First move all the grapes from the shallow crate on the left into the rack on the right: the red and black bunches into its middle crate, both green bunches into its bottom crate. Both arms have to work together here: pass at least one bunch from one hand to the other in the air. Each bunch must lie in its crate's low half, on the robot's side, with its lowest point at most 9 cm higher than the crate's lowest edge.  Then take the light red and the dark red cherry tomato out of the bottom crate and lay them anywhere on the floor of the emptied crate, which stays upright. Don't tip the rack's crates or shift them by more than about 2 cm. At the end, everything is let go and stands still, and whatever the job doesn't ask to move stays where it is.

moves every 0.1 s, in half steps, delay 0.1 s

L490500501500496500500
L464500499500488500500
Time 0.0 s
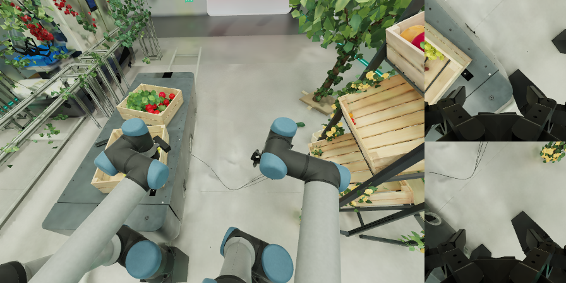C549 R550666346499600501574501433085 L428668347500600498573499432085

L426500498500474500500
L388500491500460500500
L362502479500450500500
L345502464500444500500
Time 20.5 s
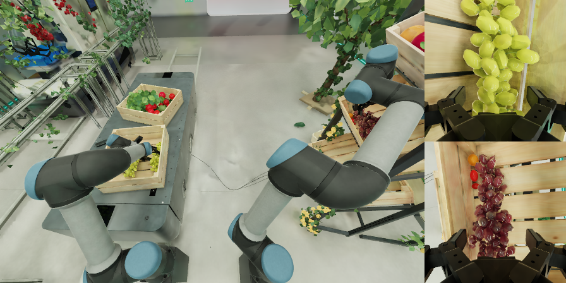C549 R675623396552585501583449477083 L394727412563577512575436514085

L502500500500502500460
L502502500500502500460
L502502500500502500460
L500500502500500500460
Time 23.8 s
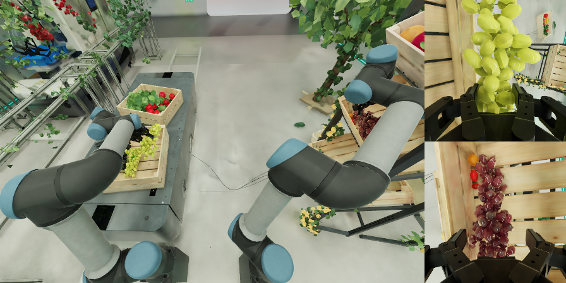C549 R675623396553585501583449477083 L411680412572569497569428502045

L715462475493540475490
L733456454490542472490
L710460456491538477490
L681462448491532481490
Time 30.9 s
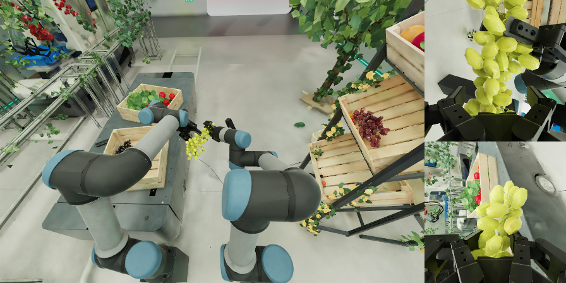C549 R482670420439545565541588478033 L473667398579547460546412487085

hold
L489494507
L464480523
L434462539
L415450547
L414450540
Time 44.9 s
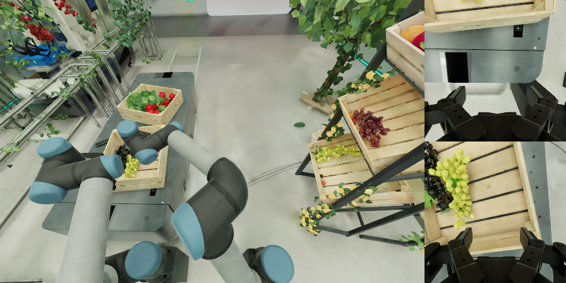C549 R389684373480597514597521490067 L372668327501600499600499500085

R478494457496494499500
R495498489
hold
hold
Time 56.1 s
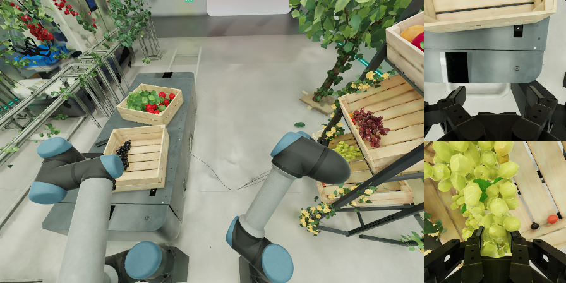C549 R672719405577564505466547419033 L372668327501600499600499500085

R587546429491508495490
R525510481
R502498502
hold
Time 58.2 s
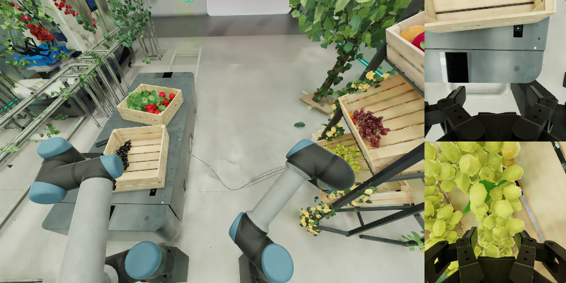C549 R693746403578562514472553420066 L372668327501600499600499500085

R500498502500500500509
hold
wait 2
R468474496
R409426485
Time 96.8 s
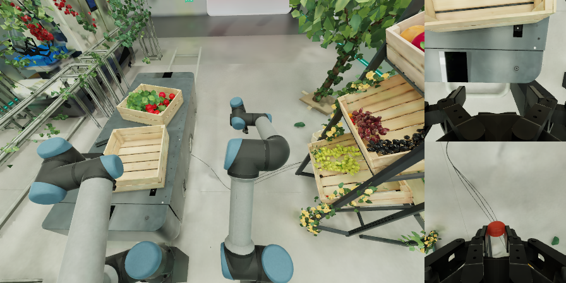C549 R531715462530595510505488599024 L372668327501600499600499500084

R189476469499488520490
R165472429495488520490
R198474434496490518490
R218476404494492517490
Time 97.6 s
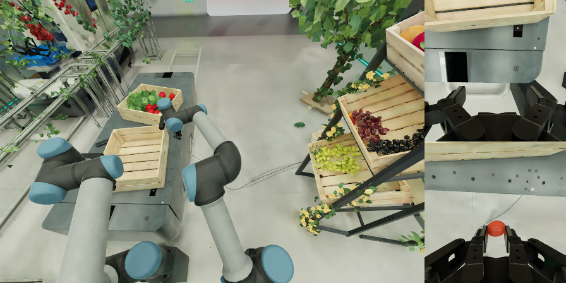C549 R433703435508599508496492600024 L372668327501600499600499500084

R316480367493494509490
R354486375491494507490
R375486380491494507490
R358482361489494507490
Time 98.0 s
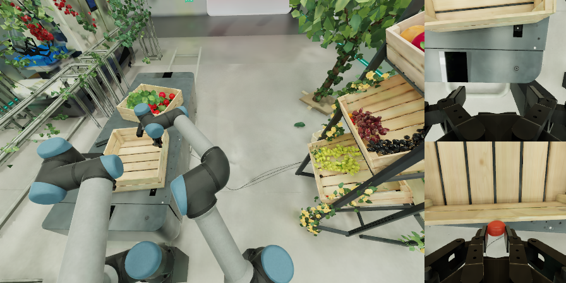C549 R396696405501600503491498600024 L372668327501600499600499500084

R416494410494498503490
R463504461
R491510489
R498506500
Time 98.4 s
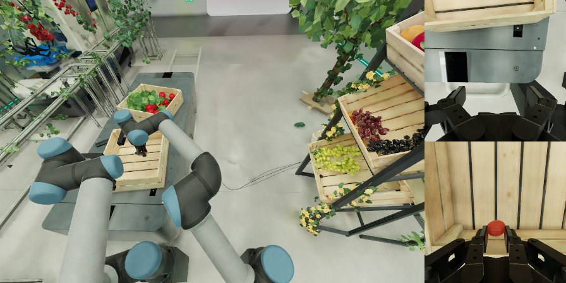C549 R389695397500600501490499600024 L372668327501600499600499500084

R498508500
R500508500
R500508500
R500504500
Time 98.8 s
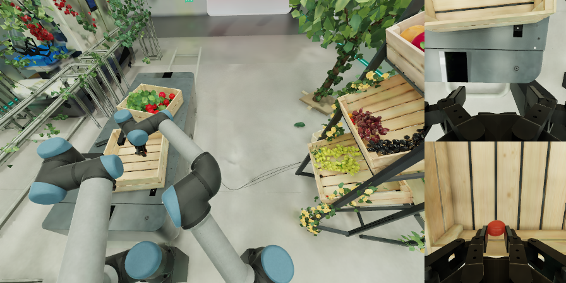C549 R388696397500600500490500600024 L372668327501600499600499500084

hold
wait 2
R498526502
R491586507
R487660508
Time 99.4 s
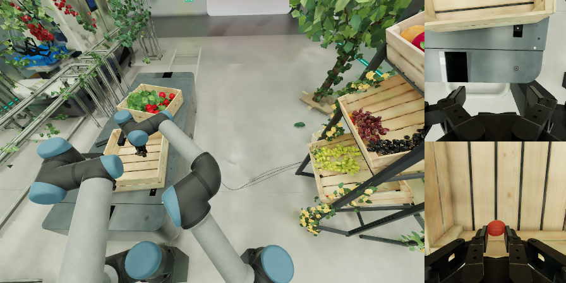C549 R388701398500600500490500600023 L372668327501600499600499500084

R490706503
R499700494
R503644490
R503572492
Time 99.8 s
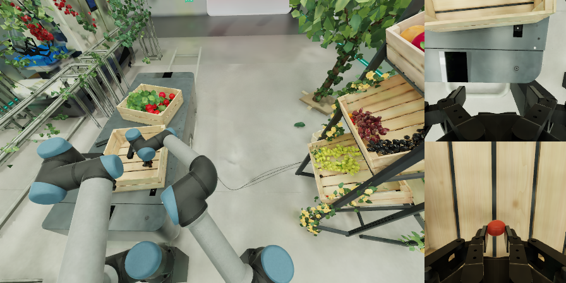C549 R387734398500600500490500600023 L372668327501600499600499500084

R501520496
R498504498
hold
hold
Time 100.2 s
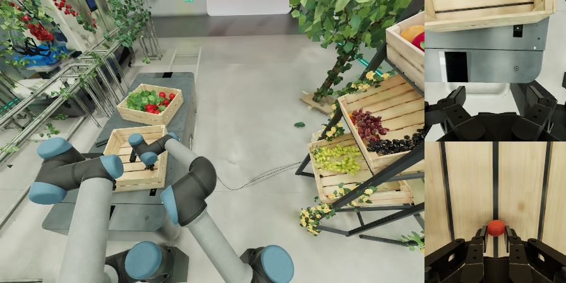C549 R387737398500600500490500600023 L372668327501600499600499500084

hold
hold
R500498500500500500514
R500498500500500500512
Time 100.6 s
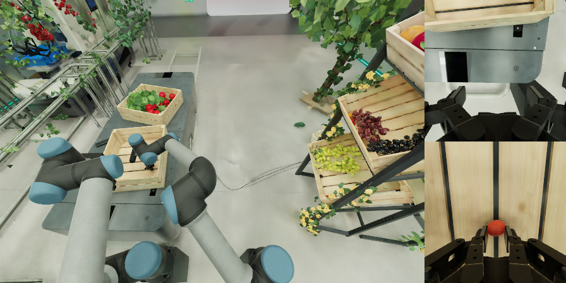C549 R387737397500600500490500600023 L372668327501600499600499500084

R500498500500500500512
R500498500500500500508
hold
hold
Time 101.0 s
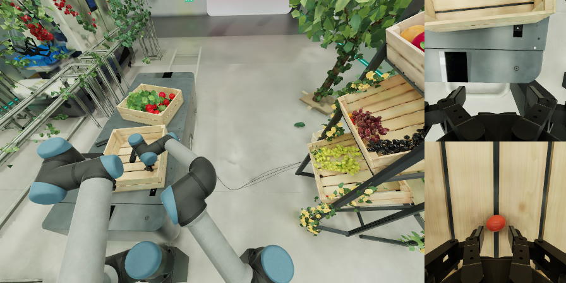C549 R387737397500600500490500600036 L372668327501600499600499500084

hold
R497474504
R493412507
R491334509
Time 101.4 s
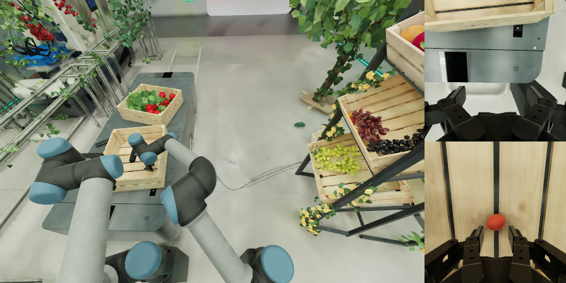C549 R387729398501600500490500600036 L372668327501600499600499500084

R495282503
R505282497
R507338491
R505416495
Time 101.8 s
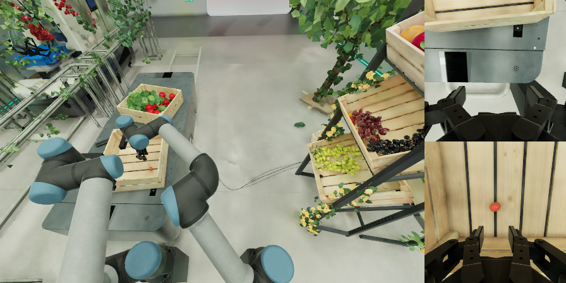C549 R387698397501600500490500600036 L372668327501600499600499500084

R502472498
R500492500
R500492500
R500494502
R502494502
R500494502
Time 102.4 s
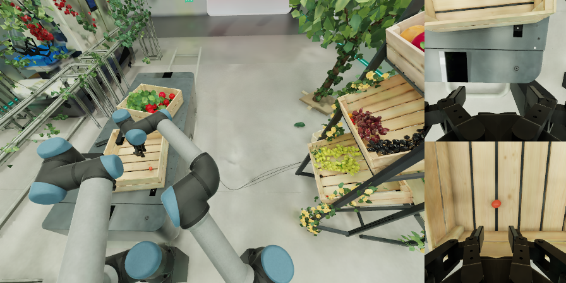C549 R387695397501600500490500600036 L372668327501600499600499500084

R502496500
hold
hold
hold
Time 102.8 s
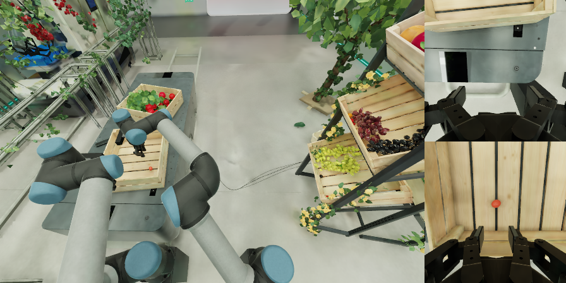C549 R387694397500600500490500600036 L372668327501600499600499500084

hold
R511502512
R542504544502500500500
R593508590504500499500
R649510634509500495500
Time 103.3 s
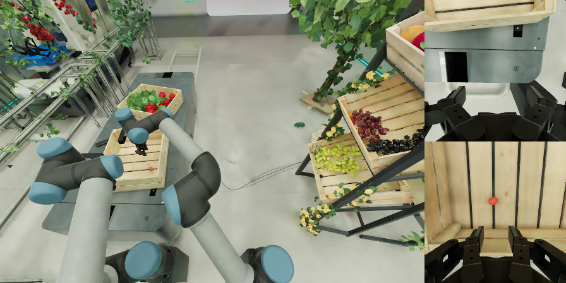C549 R394695404500600501490499600036 L372668327501600499600499500084

R705514664509498493500
R762518678511498491500
R686512617507500495500
R719512609507500491500
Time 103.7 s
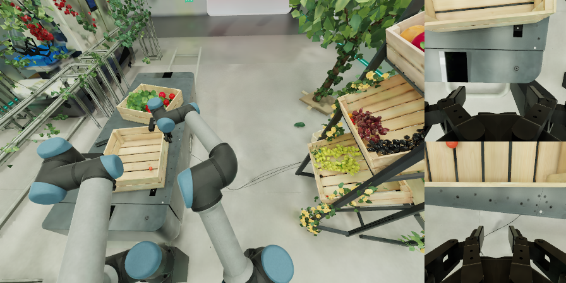C549 R434698433505600507490494599036 L372668327501600499600499500084

R774516609508500487500
R750516593508500489500
R771514572506502487500
R814518548504502484500
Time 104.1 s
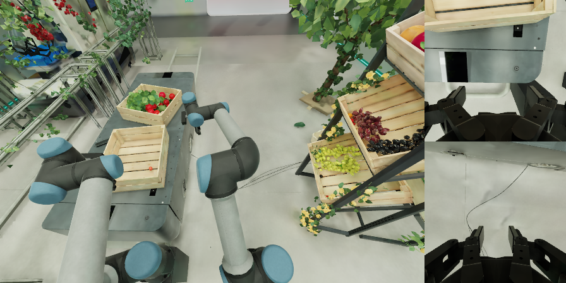C549 R471701447511599511489490599036 L372668327501600499600499500084

R783516539502502486500
R788516504502500484500
R817518469499502482500
R787520467498502484500
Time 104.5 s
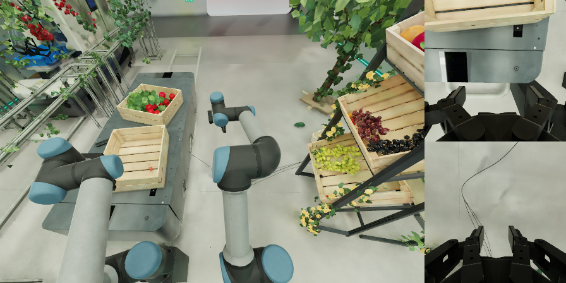C549 R539705449523597511489491599036 L372668327501600499600499500084

R769516436494502483500
R780520400493502481500
R749516405492502483500
R722514383492504485500
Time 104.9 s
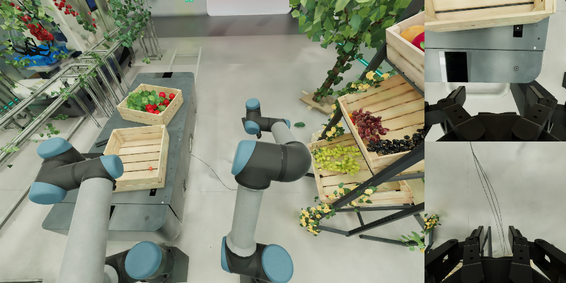C549 R582708435532594507490496599036 L372668327501600499600499500084

R714516358488504486500
R690516371489504488500
R655512370489504488500
R641512358488504488500
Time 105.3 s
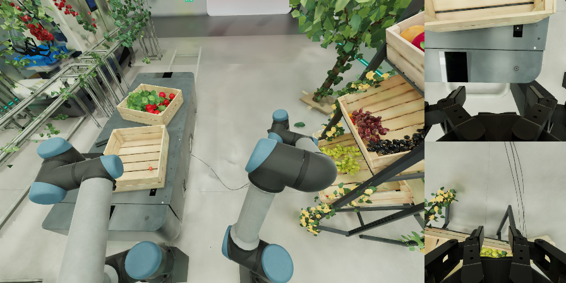C549 R611711416538592501491502600036 L372668327501600499600499500084

R670516310484506488500
R625510340485504492500
R584508376489504494500
R547506424493502495500
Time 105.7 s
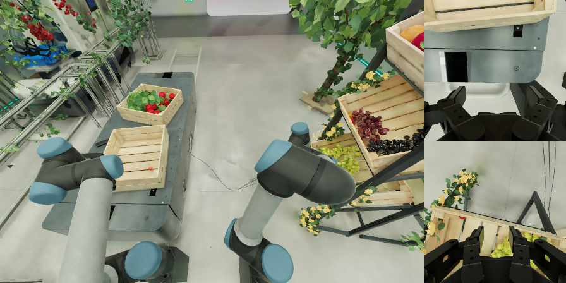C549 R636713386544589491495512599036 L372668327501600499600499500084

R519502464
R503500490
hold
hold
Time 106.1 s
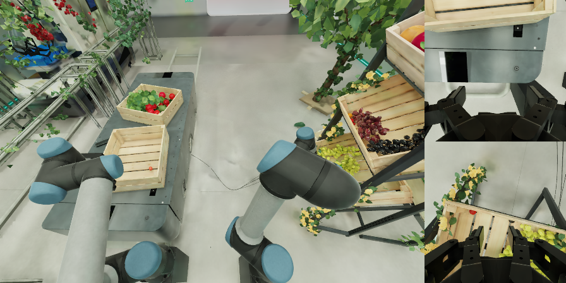C549 R639713381545589490496513599036 L372668327501600499600499500084

hold
R522520489498500502500
R576570462493500507500
R636632422488500514500
R667674386487500518500
R653672374490500517500
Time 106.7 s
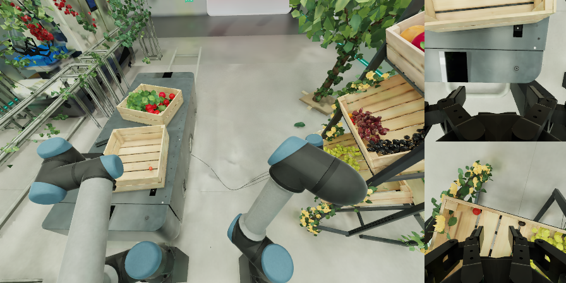C549 R658731370539591485495518598036 L372668327501600499600499500084

R605628399494500513500
R548564448497500506500
R512520488
R498504502
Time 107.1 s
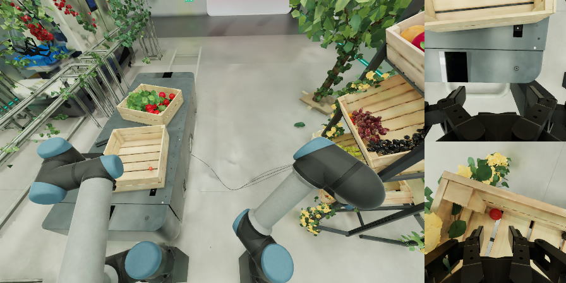C549 R671747357535592483494521598036 L372668327501600499600499500084

R498504502
R498506500
R500504502
R500504502
hold
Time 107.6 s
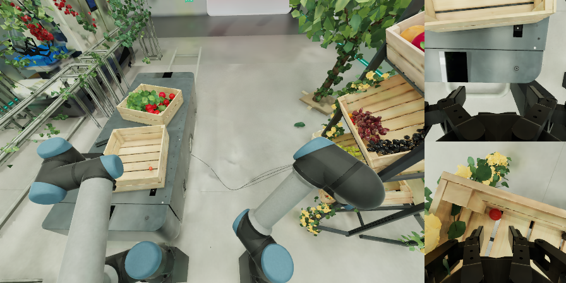C549 R671747358535592483494521598036 L372668327501600499600499500084

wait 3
R513532494
R537592483
R546618476
R530580484
R509524493
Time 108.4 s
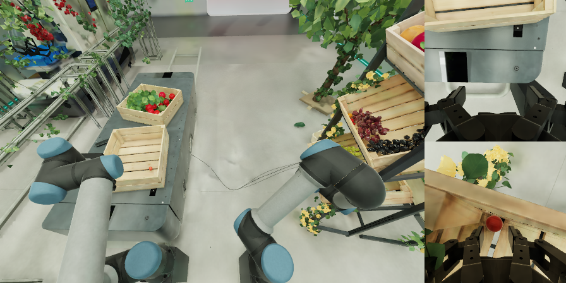C549 R677763355535592483494521598036 L372668327501600499600499500084

hold
hold
hold
R502500498500500500464
R502502498500500500464
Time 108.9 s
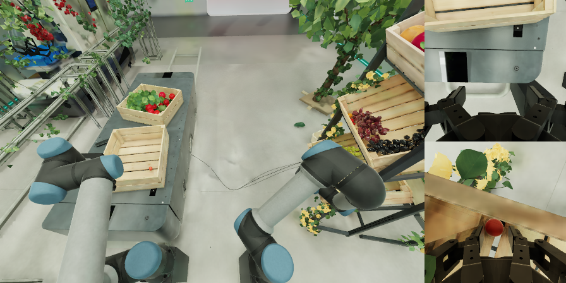C549 R677763355535592483494521598036 L372668327501600499600499500084

R502502498500500500464
R502500500500500500476
R502500500500500500476
R502500500500500500476
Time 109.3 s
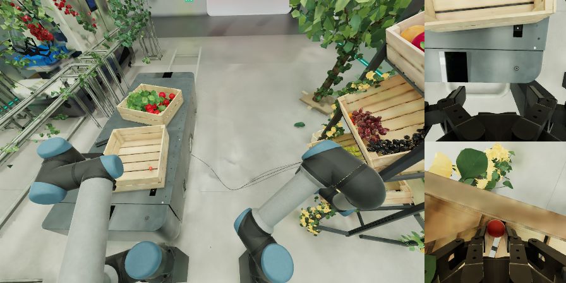C549 R677763355535592483494521598025 L372668327501600499600499500084

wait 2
R491476507498498498490
R460414527497496494490
R417340543496494487490
R384294549497492481490
R378304536497492481490
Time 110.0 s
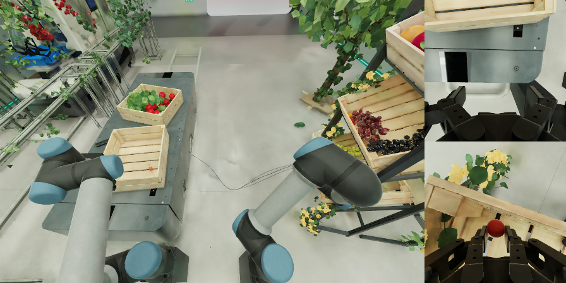C549 R666741361541590482492523597025 L372668327501600499600499500084

R406360519498494486490
R451434505499498494490
R484482500
hold
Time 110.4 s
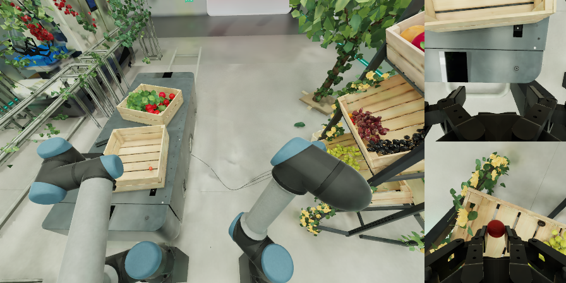C549 R654724363547587482491525596025 L372668327501600499600499500084

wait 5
R496498512500498500490
R487496539504496501490
R466494582506492501490
R442494627510488503490
R412492669511482506490
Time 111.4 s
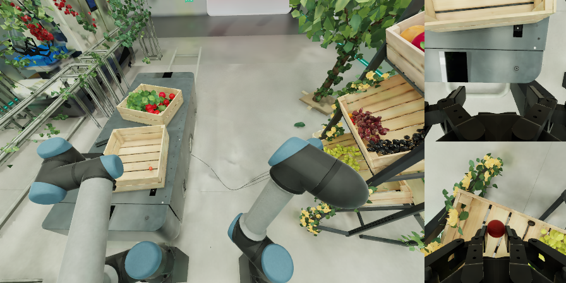C549 R649723375547587487487522597025 L372668327501600499600499500084

R379490701515478510490
R338486724516476512490
R292484736516474514490
R352490653511484510490
